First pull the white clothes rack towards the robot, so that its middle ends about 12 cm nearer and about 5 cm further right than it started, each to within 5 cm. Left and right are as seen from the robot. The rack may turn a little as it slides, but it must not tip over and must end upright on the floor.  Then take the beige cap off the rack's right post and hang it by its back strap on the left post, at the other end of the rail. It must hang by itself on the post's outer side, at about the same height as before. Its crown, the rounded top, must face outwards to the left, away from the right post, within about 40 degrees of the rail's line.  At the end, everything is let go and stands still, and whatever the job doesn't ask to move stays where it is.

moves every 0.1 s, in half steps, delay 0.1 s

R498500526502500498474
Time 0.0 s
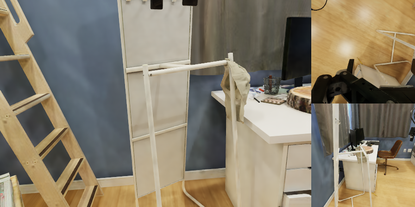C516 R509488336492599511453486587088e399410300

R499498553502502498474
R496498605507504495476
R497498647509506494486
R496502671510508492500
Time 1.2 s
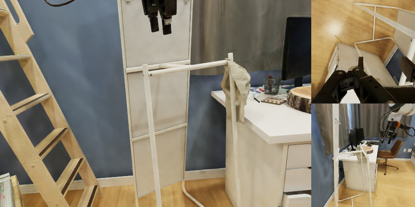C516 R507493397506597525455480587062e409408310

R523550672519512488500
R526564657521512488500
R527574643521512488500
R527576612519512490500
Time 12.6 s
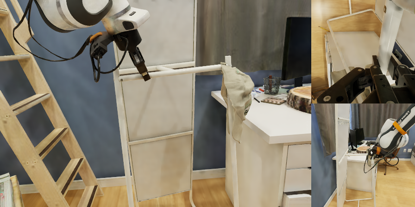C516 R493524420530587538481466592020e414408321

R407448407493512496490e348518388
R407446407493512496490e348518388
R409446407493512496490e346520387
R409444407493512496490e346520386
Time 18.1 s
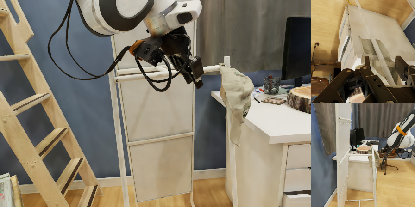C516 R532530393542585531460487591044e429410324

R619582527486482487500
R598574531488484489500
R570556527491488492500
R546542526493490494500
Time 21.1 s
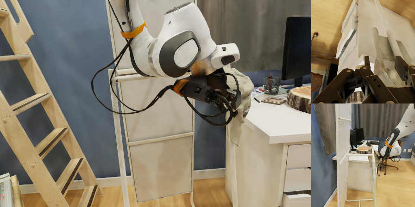C516 R557557401545585527452498588044e458429344

R541552519
R532530513
R523514507
R516504503
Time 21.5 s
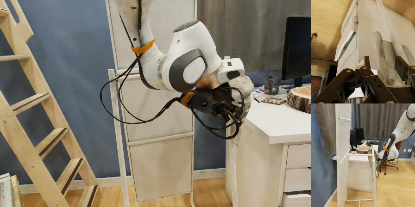C516 R562565403545585526452499588044e464436348

R510500500
R508498500
R507498497
R507498497
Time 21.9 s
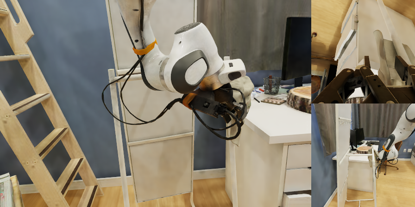C516 R563566404545585526452499588044e465437348

R504500499
hold
hold
hold
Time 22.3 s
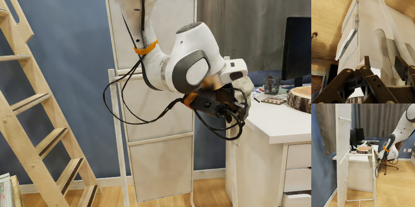C516 R564566403546585527452498588044e465437348

hold
hold
hold
hold
R500500498498500502460
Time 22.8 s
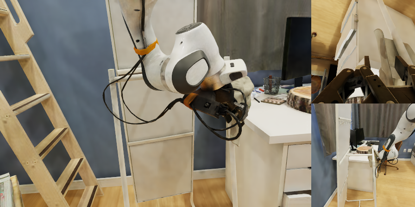C516 R563566404545585527452498588044e466437348

R500500498498500502460
R500500498498500502460
R498500498498500502469
R498500498498500502478
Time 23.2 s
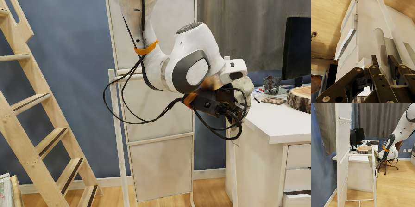C516 R564565404546585527452498588017e466437348

R498502498498500502488
R498500498498500502489
R498500498498500502490
R499500496500500500490
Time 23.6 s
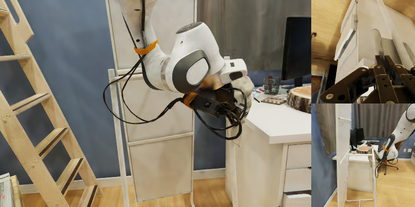C516 R563566404545585527452498588011e465437348

R499500496
R499500496
R499500496
R499500496
R499490496
R499480496
R497466497
R497452497
R496438499
R496428501
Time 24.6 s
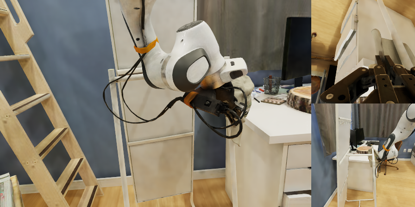C516 R563564404545586526451498587011e465436347

R496422501
R494424501
R512434492
R528444485
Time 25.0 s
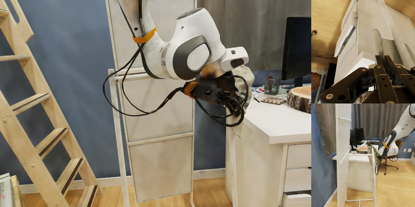C516 R564557404545585527451499587011e462433345

R541454472
R550456466
R552452448502498500490
R549446433500494500490
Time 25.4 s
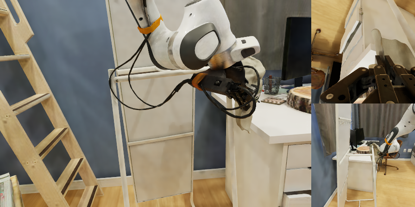C516 R570551399545585526453498588011e462430341

R528434416502488500490
R508422406502482500490
R467412405502472500490
R451426432502474500490
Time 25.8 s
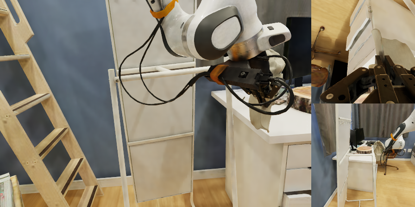C516 R577544385544585528449498586011e464428329

R423426441500470500490
R424444465500474500490
R399440474500464500490
R408452482498468498490
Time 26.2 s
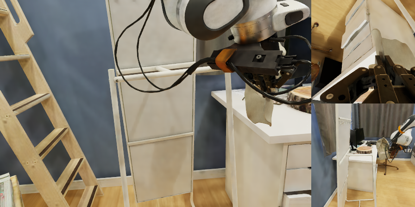C516 R571535375539585535438496578011e457421316

R390444479497462497490
R404456482495468497490
R384450486495458497490
R404462490493466496490
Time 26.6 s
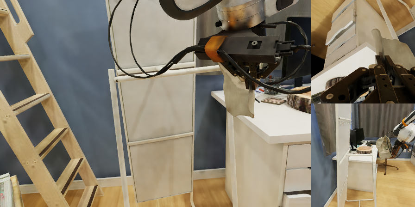C516 R559528374532584544425494565011e446415313

R379452493493456494490e340468627
R352448501491444494490
R330436509491434492490
R322428519490430488490
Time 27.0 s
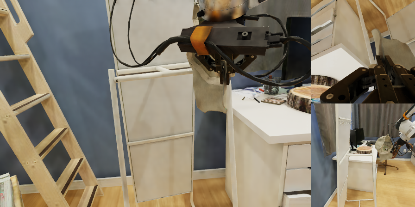C516 R541523375517584552410491543011e429411324

R318428529493430486490
R318434539495430487490
R319442543497430487490
R324448550499428487490e356530512
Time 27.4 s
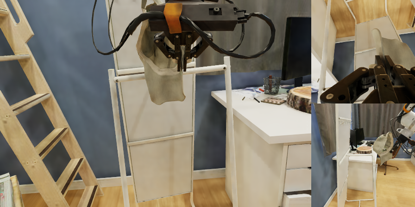C516 R514513380497584553400493505011e405412336

R327454553500428490490e373530493
R330460558500426492490
R334464561500424492490
R340472568500422492490
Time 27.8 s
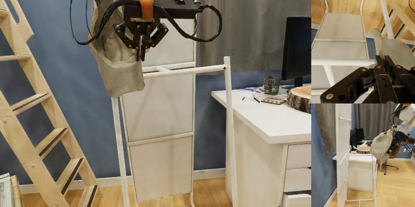C516 R488506391478584550406495467011e389415336

R343478575500422492490
R352494589499420496490e489494463
R362506601500420498490e527482469
R375532617502422502490
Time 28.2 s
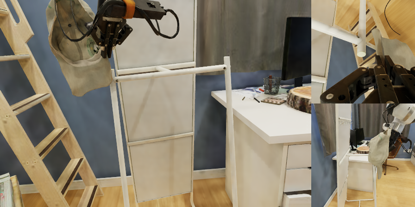C516 R463504402462585537426497432011e381417332

R389550628502422509490
R410574634505424515490
R425588641508426518490
R445588632511432525490
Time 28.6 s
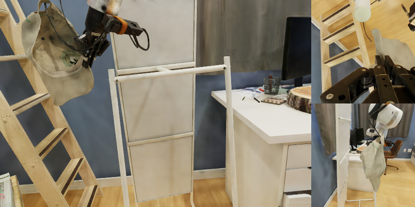C516 R444513417451586516458493410011e392413331

R463564617517446528490
R467560618517450536490
R470548604516464538490
R468574593514454542490e771614554
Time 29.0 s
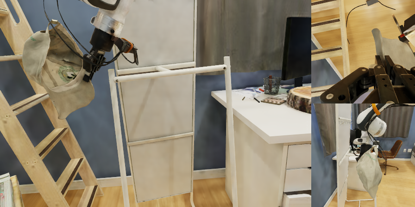C516 R439524428447585499490492401011e427413333

R468602581514440542490e735648587
R492610556515426536490
R510606531516416532490
R534580515517422526490
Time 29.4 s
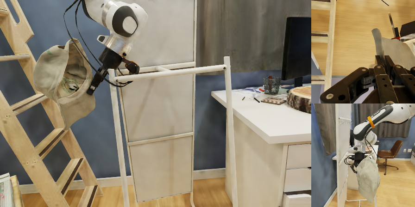C516 R437539434438576483523497403011e458428341

R551558509518428522490
R555530512517442516490
R550514515516450512490
R535502520513462507490
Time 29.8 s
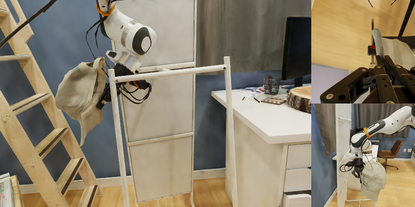C516 R445551431440572466555507417011e470443349

R522496523511472504490
R508494522507482504490
R500492520505488503490
R496492520505492503490
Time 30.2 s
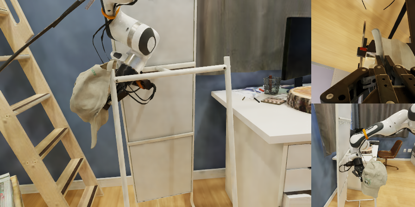C516 R449552432443572461565510424011e471447352

R494494517505496503490
R492494517503496503490
R492494517
R493494515
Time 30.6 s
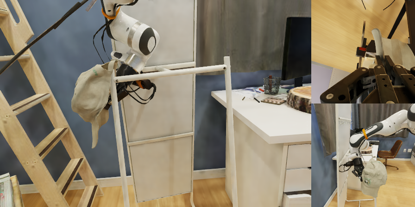C516 R449552432443572461566511425011e471448353

R494496511
R497496505
hold
hold
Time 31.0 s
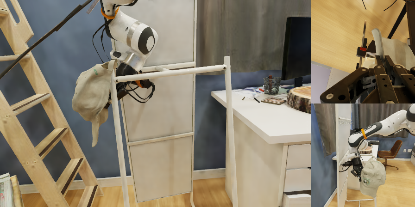C516 R448551434444573460567512427011e471448354

hold
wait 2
R496498501
R500502500498502502490
R504508499496504501490
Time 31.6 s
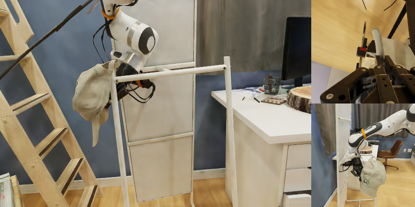C516 R449551434443572460567512427011e471448354

R508512500494504501490
R508516502493506503490
R505518503494504501490
R501520504
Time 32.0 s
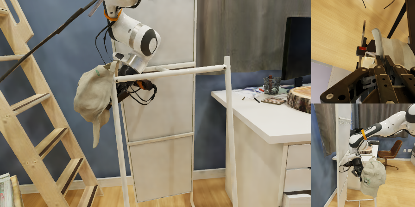C516 R450553433442571460566511426011e471450354

R499518504e511522504
R497518503e512520502
R500518502
R503518503
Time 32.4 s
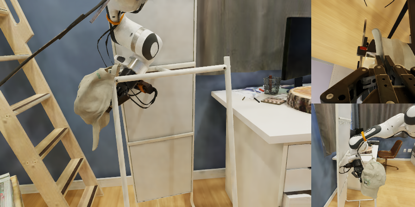C516 R450555433441569459565512425011e472452355

R507520504
R509522506499502494490
R511522506499502494490
R509524504499502494490
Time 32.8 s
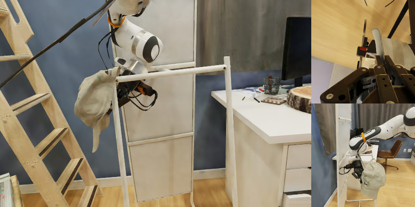C516 R450557433440569459565512425011e473454355

R507526504499502494490
R512528502498502489490
R516528501499502487490
R520528502499500484490e506510499
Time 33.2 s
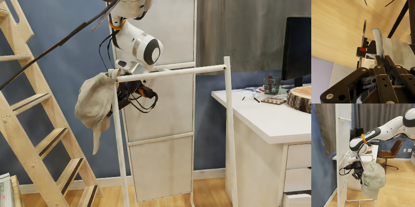C516 R450559432440568459565512425011e474455356

R518524504499500485490
R516522503499502485490
R515520505499502484490
R518522504500502482490
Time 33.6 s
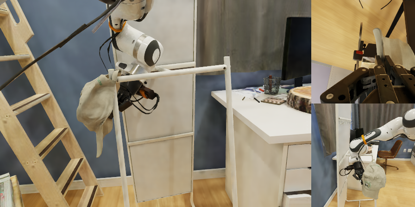C516 R452561432443570457566509425010e474456356

R518522502500502482490
R516522499498502481490
R517522497498502479490
R517524497498500479490
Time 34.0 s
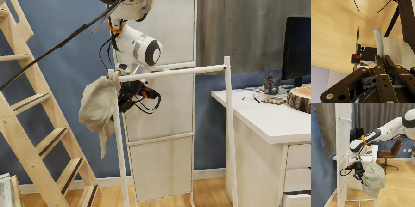C516 R454563431446572457566505425010e474456356

R513522497500500482490
R513520497500500482490
R515520495498500479490
R518518494498502479490
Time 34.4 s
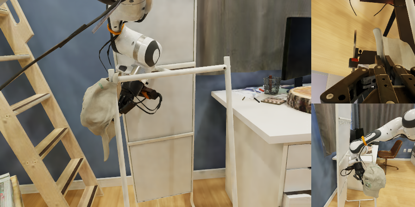C516 R456565431449574456567502426010e474456356

R520518494498502479490
R520516492498500479490
R520516492498500479490
R520514494498500479490
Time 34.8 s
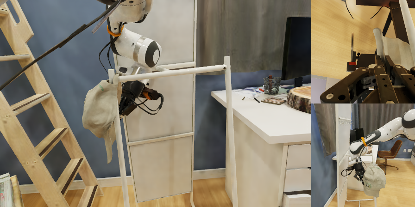C516 R458567430452575455567498425010e474456357

R520512494499500477490
R520510494501500478490
R520510494501500478490
R516506493500500482490
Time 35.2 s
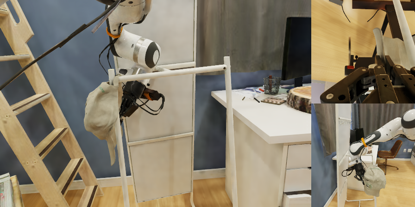C516 R460569430455577455566495425010e473456357

R511504494499500484490
R509502496501500486490
R509502496501500486490
R509502496501500486490
R509502496501500486490
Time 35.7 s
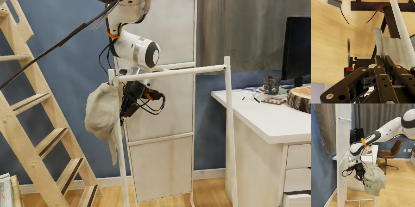C516 R461569430457578454566493425010e473456357

R505500495501500488490
R501500496500500492490
hold
hold
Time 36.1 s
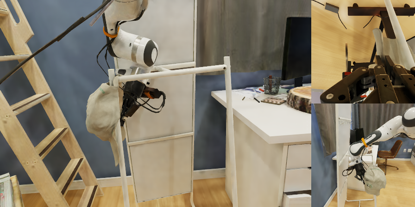C516 R462569429461580455566490426010e472454357

hold
hold
hold
hold
R498500502500500502534
